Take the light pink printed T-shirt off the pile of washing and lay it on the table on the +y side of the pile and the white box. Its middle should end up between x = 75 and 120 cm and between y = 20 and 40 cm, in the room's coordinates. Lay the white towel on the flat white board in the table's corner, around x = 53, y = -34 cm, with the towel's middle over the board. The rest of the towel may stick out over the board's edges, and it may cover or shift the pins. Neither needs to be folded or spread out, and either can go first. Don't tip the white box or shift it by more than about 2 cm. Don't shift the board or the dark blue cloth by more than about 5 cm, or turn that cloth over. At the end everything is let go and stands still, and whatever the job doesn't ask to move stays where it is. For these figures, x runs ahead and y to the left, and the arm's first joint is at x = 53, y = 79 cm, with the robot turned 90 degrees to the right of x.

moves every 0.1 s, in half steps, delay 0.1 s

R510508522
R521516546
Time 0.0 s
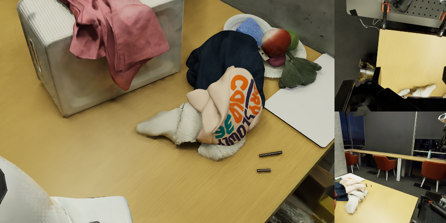C550 R477643300508597522417495555089e371580221

R532524573502500499500
R536532589502500499500
R540534599
R529524575
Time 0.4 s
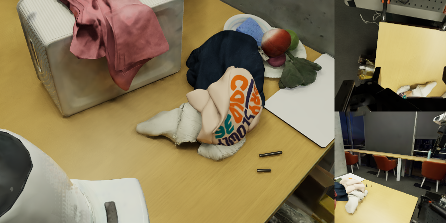C550 R481647308510597523416496554089e376576224

R531520575500502500500
R536516579
R540516591503502498500
R531512575
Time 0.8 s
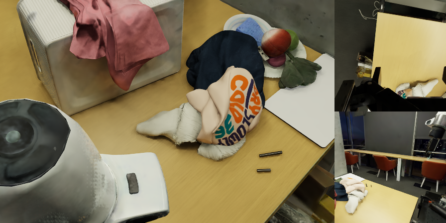C550 R486651319511597523416497553089e386569230

R534516579
R537518584
R541520593503502501500
R534516579
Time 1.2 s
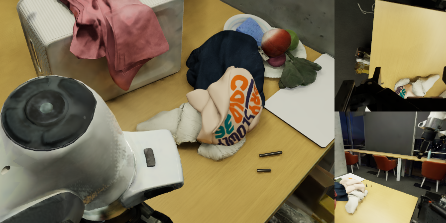C550 R490654328512597523415497553089e393565237

R536520582
R538522585503504501500
R542522595
R534518579503502501500
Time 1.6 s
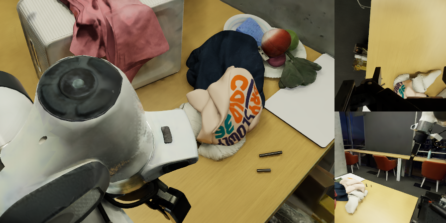C550 R495658340512596524415498553089e402561247

R536520582503502501500
R539522587
R541522597503502498500
R535518580
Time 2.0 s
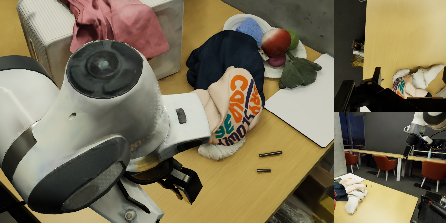C550 R499661350513596525415498552089e410560256

R535522585
R537524588504502499500
R540524596
R535520580
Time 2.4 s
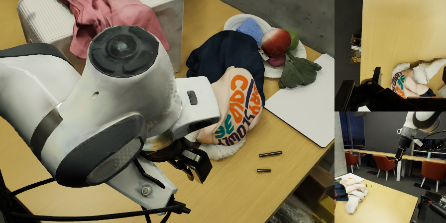C550 R503665359514596525415499552089e415560265

R536522582
R539524587504502499500
R541524597
R533520581
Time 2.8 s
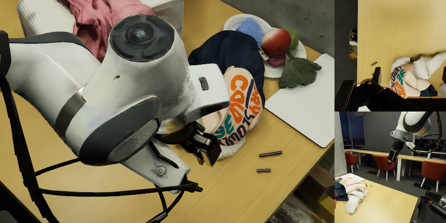C550 R508668370515595526415499552089e422562275

R535524585
R539524590504502499500
R543526599
R534522583
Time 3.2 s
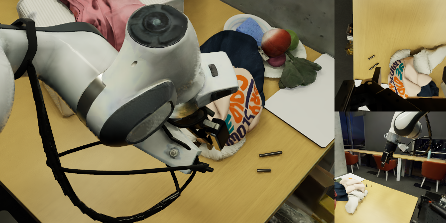C550 R512672379516595526414500552089e427564283

R535526585504502499500
R537528588
R541530597
R533524581504502499500
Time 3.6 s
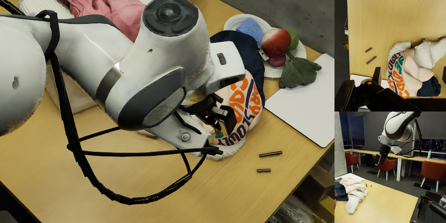C550 R517676389516595527414500551089e432569292

R535528585
R536532586
R540536596504504499500
R532530580
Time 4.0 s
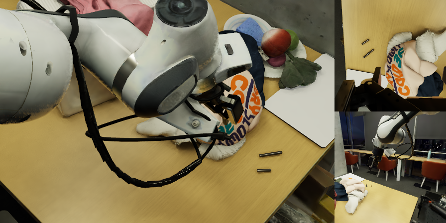C550 R521680399518595527414501551089e436575300

R530536576
R528538570
R526536567
R524534561
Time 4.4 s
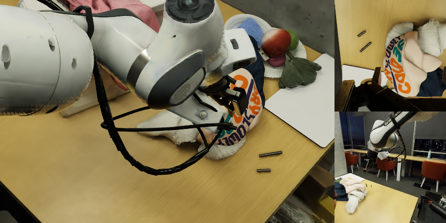C550 R526686409519594528414502551089e441582308

R518528553
R515522543
R510518537
R507514532
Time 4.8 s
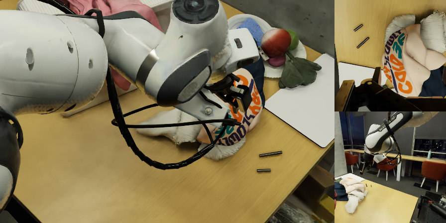C550 R528690414520594528414502551089e443587312

R505512528
R503512527502502506500
R502512525502502506500
R501512523502502506500
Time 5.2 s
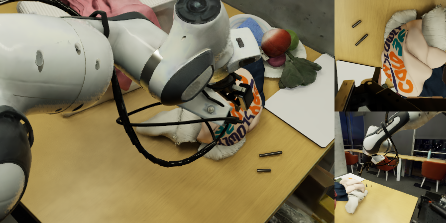C550 R530692417520594529414503551089e445591315

R500508517502502506500
R497504514502502506500
R497502509502502506500
R496500508502502506500
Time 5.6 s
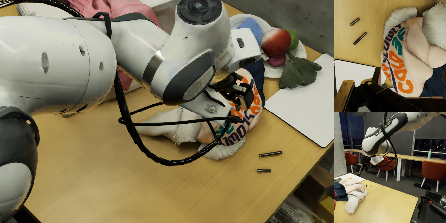C550 R530693419520594529414503551089e445592316

R496498508500502507500
R496500505
R498500504
hold
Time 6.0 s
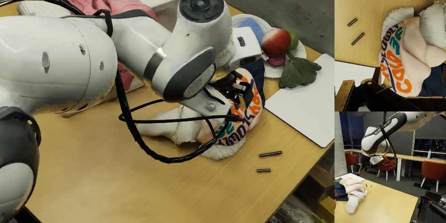C550 R530693419518594529414501552089e446593316

hold
hold
hold
hold
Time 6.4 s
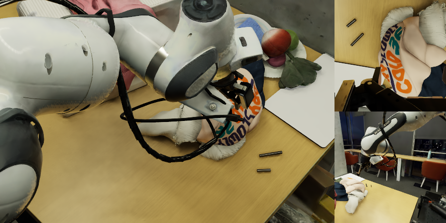C550 R530693420517594529415500552089e446594316

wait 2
R497524499
R493550500500502500500
R488578501502502499488
R488596503501504497488
R491596504502504496490
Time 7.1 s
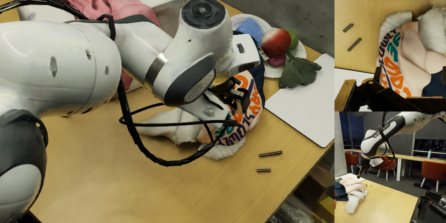C550 R528701420516595528415499553077e447596318

R492572503504504495500
R495558503504502495500
R496544505504502495500
R498538504504502495500
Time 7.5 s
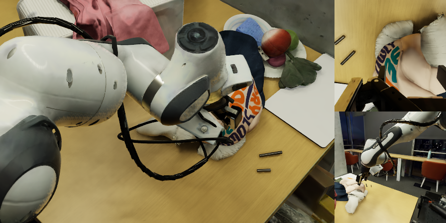C550 R527713420516595527416499554076e448601321

R499532506504502495500
R499528506504502495500
R502524506504500495500
R503520508504500495500
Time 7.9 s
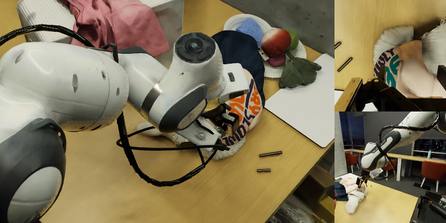C550 R526717420516595527416499554076e449603322

R506518508504500495500
R507518510504500495500
R509518511504500495500
R509514511504500495500
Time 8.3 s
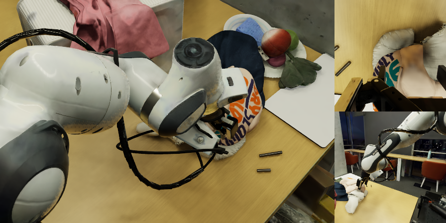C550 R526720420516595527416499555076e449605322

R508508509506500494460
R508504509506500494460
R507500507504500495460
R504498507504500495460
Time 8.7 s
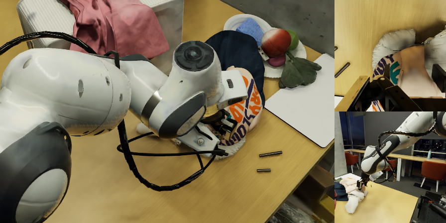C550 R526721420517595527416499555060e450606323

R504498507504500495460
R503500505502500496460
R502500503502498496460
R498500501501498497460
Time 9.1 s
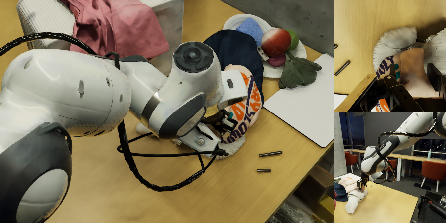C550 R527721421518594529416499555050e450607323

hold
R497498499
R496498498
R498498497
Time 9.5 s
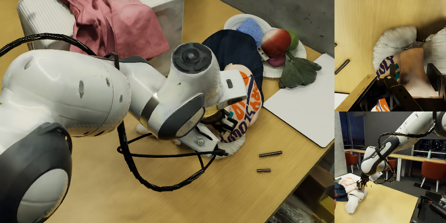C550 R527722421519594529416500555050e450607323

R499498496
R499498496
R501498494
R501498494
R501498494
R499498496
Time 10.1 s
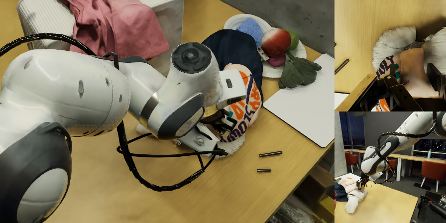C550 R527721421519594529416500554050e450607323

R499498496
R499498496
R498498497
R498498497
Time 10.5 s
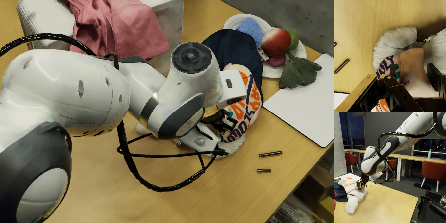C550 R527722421519594529416500554050e450607323

hold
hold
hold
R498470497
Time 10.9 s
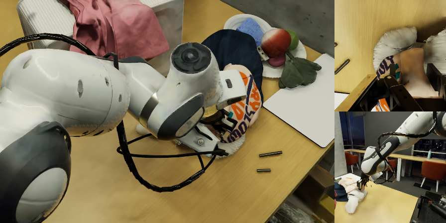C550 R527721421519594529416500554050e449606323

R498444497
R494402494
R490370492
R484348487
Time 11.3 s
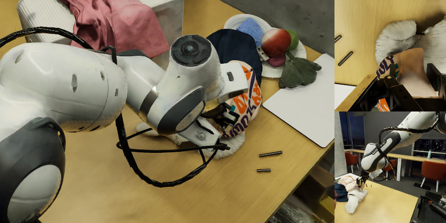C550 R528711422520593530416501554048e447601321

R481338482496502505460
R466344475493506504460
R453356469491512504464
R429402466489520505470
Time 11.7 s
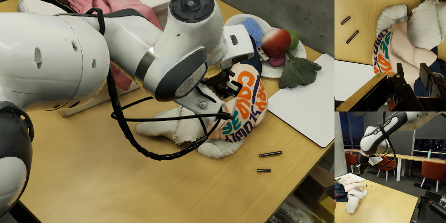C550 R525686421519593531416499554025e442590315

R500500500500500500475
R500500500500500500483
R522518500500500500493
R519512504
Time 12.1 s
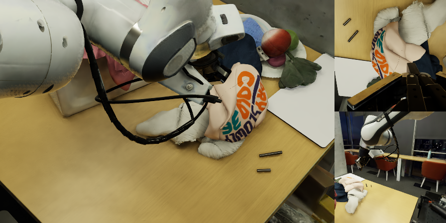C550 R522680419519594530417499556000e438584312

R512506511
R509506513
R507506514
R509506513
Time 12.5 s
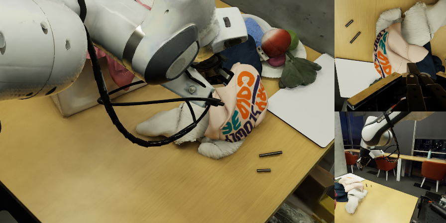C550 R522680419519594530417499556000e439584312

R511506512
R511504512
R508504509
R506502506
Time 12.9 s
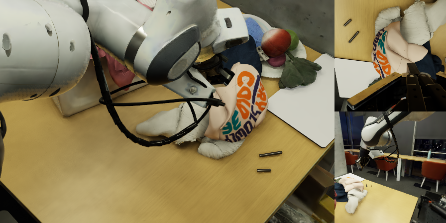C550 R523681420519593530417498556000e440585312

R502500503
hold
hold
hold
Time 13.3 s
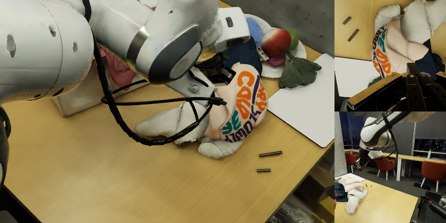C550 R523681421519593531417498556000e440586313

R499500496
R499500496
R512512514499496498514
R526522531501492497510
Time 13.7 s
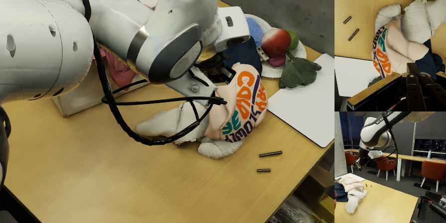C550 R523681421519593531417499556002e441587313

R543536550502488496525
R556548566503486498516
R561552570503486498515
R563556576502486499520
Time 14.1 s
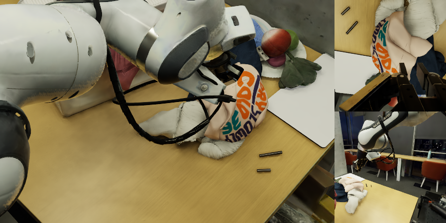C550 R529686427520592533414500552029e445594317

R561556577503486501513
R558554579503486501511
R541540561503488501500
R536542553501492502500
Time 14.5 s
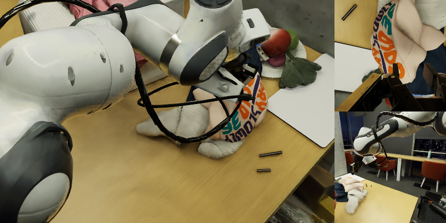C550 R538693436520592535412501548042e452609322

R528542549499494503500
R523540545499494503500
R520534540
R511534531
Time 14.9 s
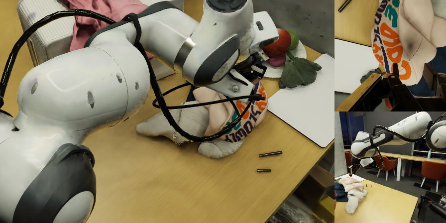C550 R542699440519592535412501547042e456623325

R504532524
R498528518
R493522514
R491518511
